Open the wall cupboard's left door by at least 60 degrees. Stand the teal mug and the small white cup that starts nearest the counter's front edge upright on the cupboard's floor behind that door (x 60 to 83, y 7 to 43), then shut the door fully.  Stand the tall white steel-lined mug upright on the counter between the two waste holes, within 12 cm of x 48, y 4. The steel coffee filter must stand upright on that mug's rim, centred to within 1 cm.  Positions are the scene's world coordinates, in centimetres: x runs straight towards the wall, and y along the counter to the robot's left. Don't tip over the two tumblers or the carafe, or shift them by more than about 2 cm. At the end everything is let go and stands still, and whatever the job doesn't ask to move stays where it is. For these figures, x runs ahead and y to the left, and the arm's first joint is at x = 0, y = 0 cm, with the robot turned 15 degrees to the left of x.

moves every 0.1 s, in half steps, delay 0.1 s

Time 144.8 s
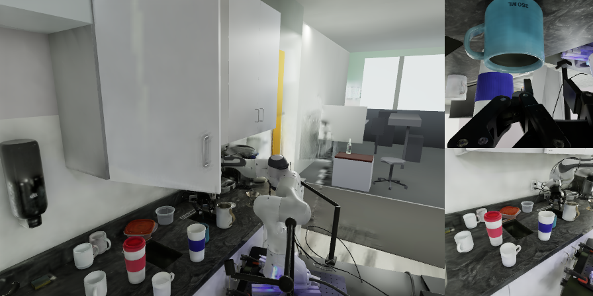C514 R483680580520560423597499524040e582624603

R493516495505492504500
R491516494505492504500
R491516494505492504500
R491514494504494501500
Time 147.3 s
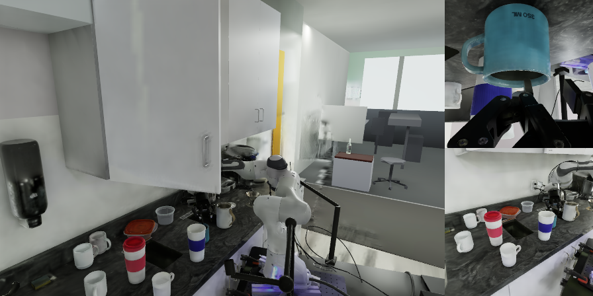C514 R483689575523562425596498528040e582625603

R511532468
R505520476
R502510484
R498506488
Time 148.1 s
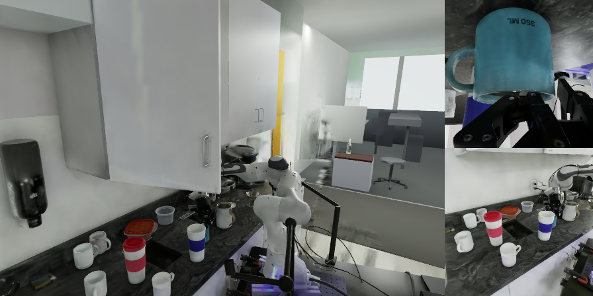C514 R485693572523563426596499529017e584625603

R499502493497500501482
R500502494497500501485
R500502494498500499485
R500504494500500500486
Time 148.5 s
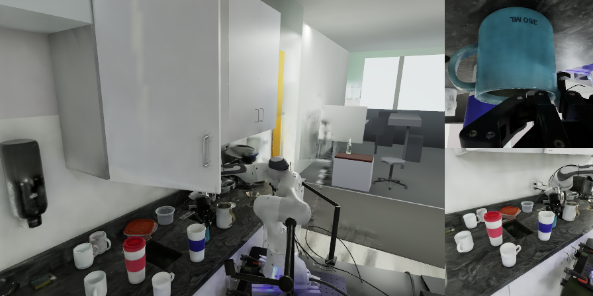C514 R484693571522563425596500529013e584627603

R502492494
R501482496
R503456499
R503432499
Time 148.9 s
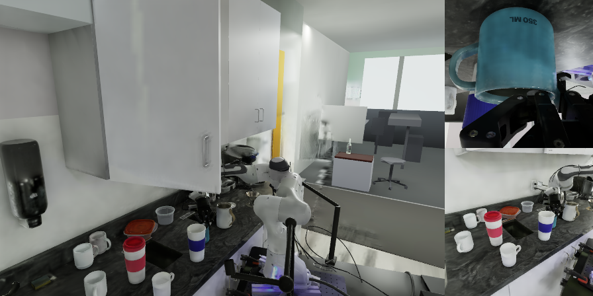C514 R484692571522563425596501529013e585627603

R502424501
R506426500
R509442499496500494490
R510456496495500491490
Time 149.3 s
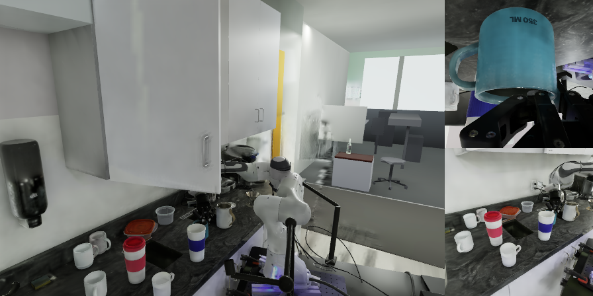C514 R483686571521565427596502529013e586627603

R510464496495500491490
R509466495495500491490
R509466495494500493490
R509466495494500493490
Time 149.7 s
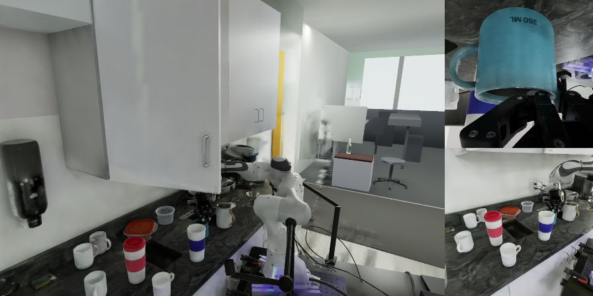C514 R484686571521564426596502529013e586626603

R507470499496500494490
R505478504
R501488507
R501494507
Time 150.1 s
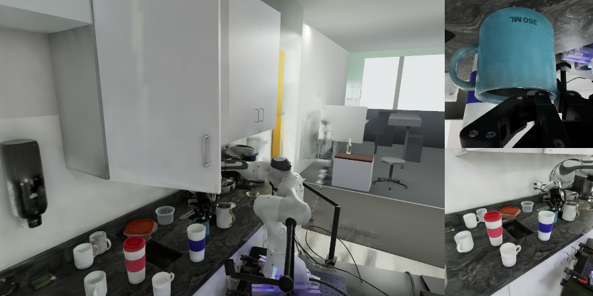C514 R485682570522562425596501528013e586625602

R500500504
hold
R498504499
R496504499
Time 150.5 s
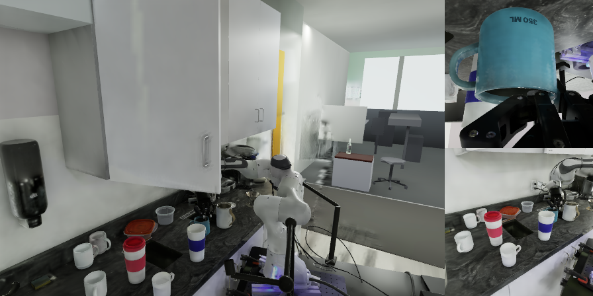C514 R485681571523563425596499528013e586623602

R496504499
R496504499
R498504499
R497504501
R499504502
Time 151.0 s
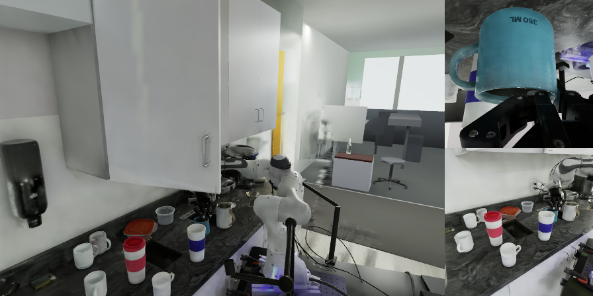C514 R485682571523563425596499529013e585623602

hold
hold
hold
hold
hold
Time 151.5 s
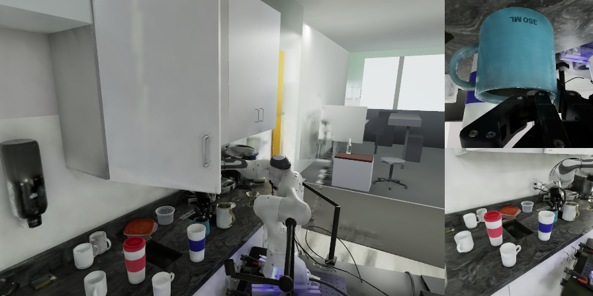C514 R485682571523562425596500529013e586623602

R500484496500506500490
R499470493500510500490
R494430476497530501490
R493394465499550502490
R492366451499570502490
R495354442502582501490
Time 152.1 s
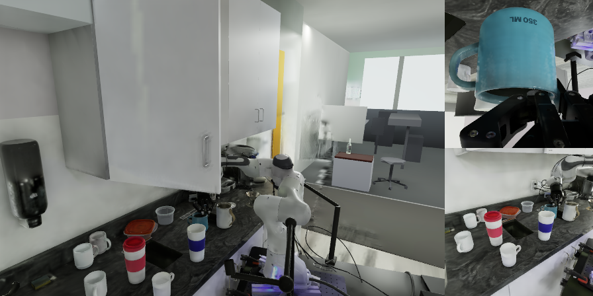C514 R481669568510560421599501513013e593621599

R496354436503588499490
R492360430501588496490
R480362427502586494490
R467362426503586493490
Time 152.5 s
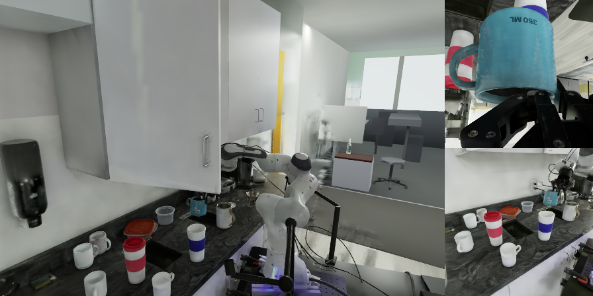C514 R480645561476559423596502472013e612616589

R452360431504582491490
R442358436504578491490
R432360445504574489490
R424362452504570489490
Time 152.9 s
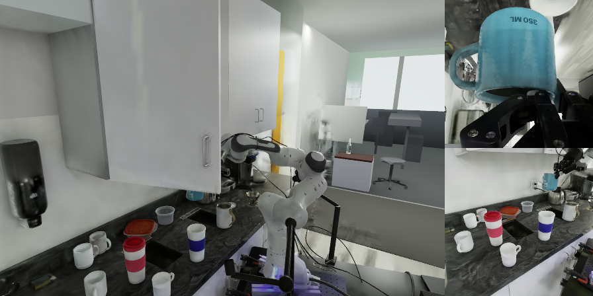C514 R472619551451560437579500439013e620608578

R419364461506570490490
R416364468506570491490
R413360476506572491490
R411356481505574493490
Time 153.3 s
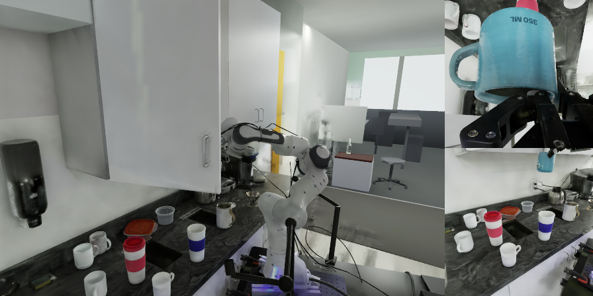C514 R462596543436561454557499418013e618593568

R405354485507578494490
R398354487506580496490
R387356491505584498490
R377360496505588498490
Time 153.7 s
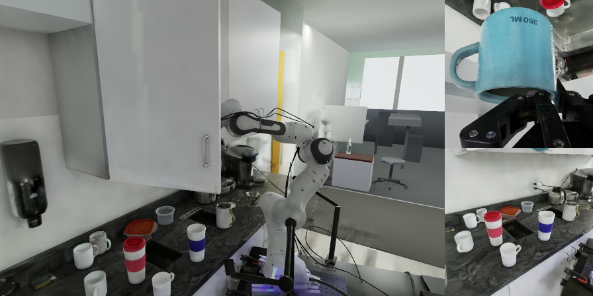C514 R452573537425563479526498403013e611577551

R362376505506590500490
R350390513506592500490
R339428526506588500490
R334456537504584500490
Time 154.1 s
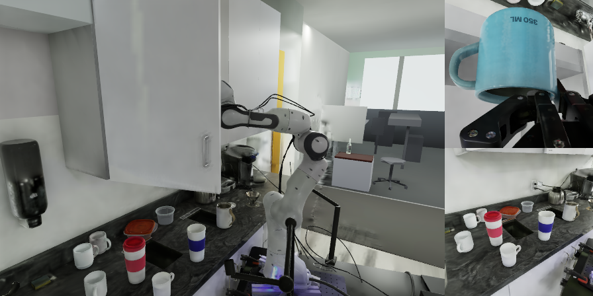C514 R435556533423562510486499401013e594564532

R327488555503576499490
R323508569502570501490
R334512580501556503490
R347512585501544503490
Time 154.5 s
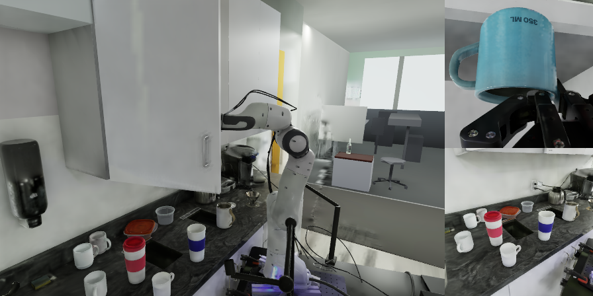C514 R412558537431564534456500410013e570560524

R375506581503530503490
R398502576503520503490
R430506562505514504490
R454512550505512504490
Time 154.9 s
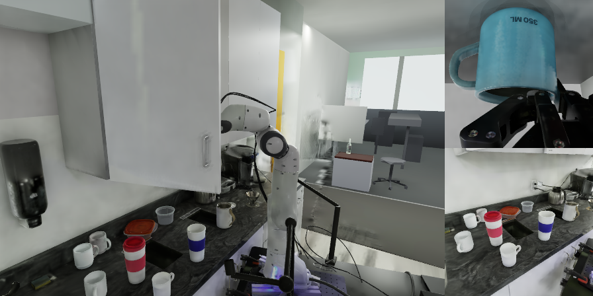C514 R396562545434565539448499415013e552561524

R474518539505510504490
R484520530505508504490
R490514526506508507490
R492510525506506507490
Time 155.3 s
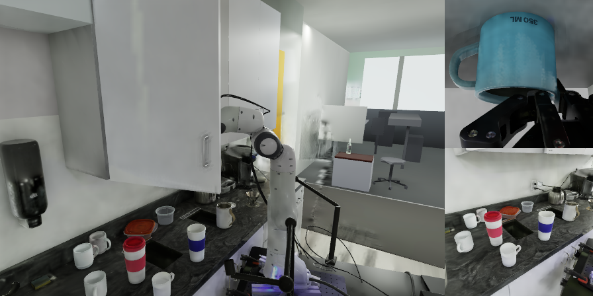C514 R393566547436566540446499416013e548562524

R495504524506506507490
R495502524506504507490
R497500525506504507490
R497500525506504507490
R497500525506504507490
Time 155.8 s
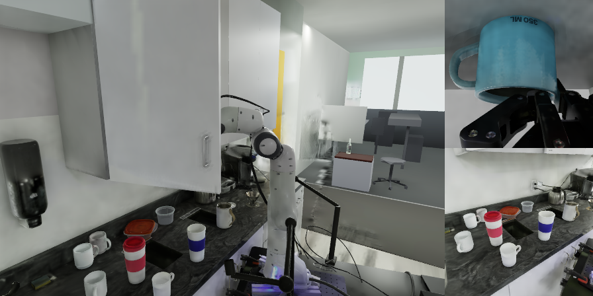C514 R393566547436565541446499416013e548562524

R498502521504504506490
R501502513
R504502506
R506502500
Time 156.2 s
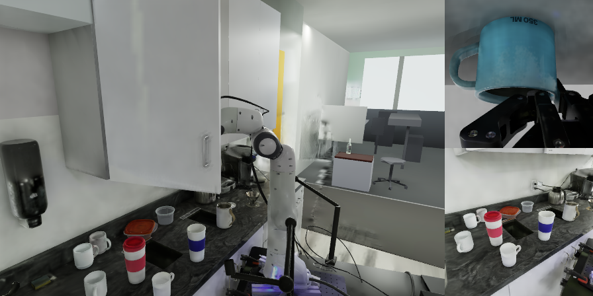C514 R391566550435562543445499417013e548562524

R507502499
R507502499
R505502498
R503502497
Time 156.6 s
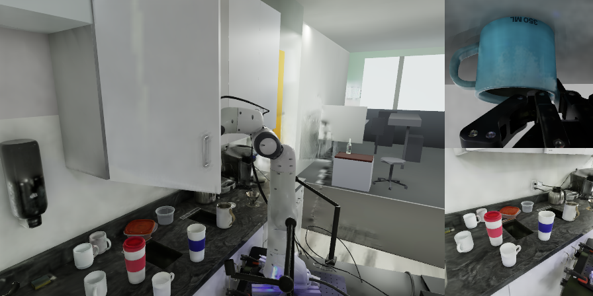C514 R392566550434562543445499417013e549562524

hold
hold
hold
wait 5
R501502498501500498527
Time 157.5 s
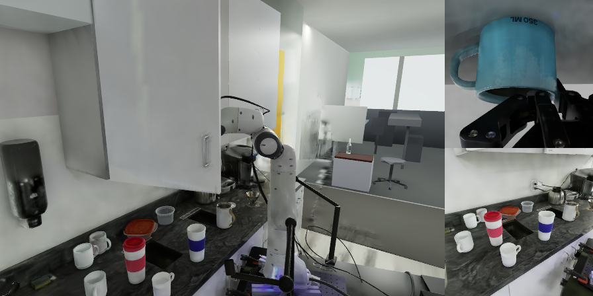C514 R392566550434562543445499417013e549562524

R500502500501500498527
R500502500501502498527
R501502503501502498518
R509488499501502498509
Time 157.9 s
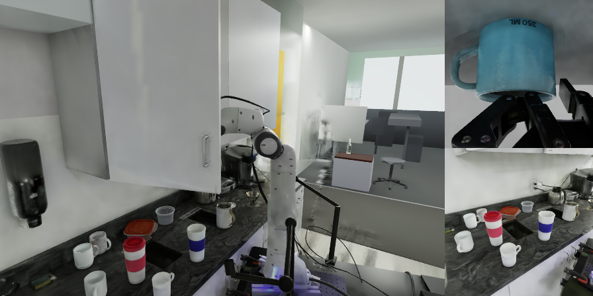C514 R392566549435563543445500417040e549562524

R516474493
R537446478
R557422465502500501500
R576420455507500505500
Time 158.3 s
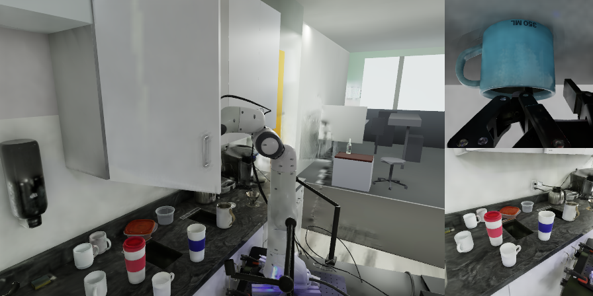C514 R396562548435563543444500417040e552561524

R590428452511498509500
R602466455520496515500
R614504457527494517500
R616556454535488520500
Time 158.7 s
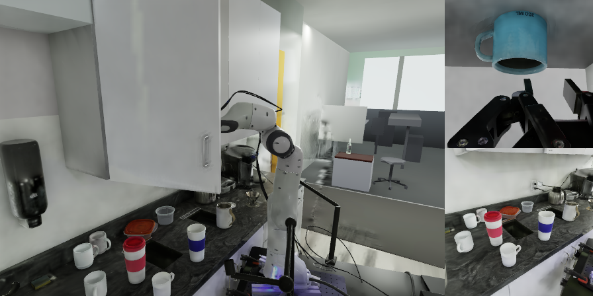C514 R408552541432555548444504417040e564560522

R615596449540480525500
R613636444539472522500
R612662441536468519500
R608672440529466514500e652542455
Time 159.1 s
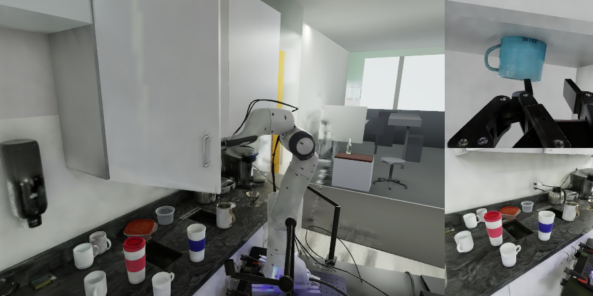C514 R421566532422536551452516414040e585561519

R603672436523466512500e629546446
R599664432517466507500
R594656428512468503500
R587650423506470500500
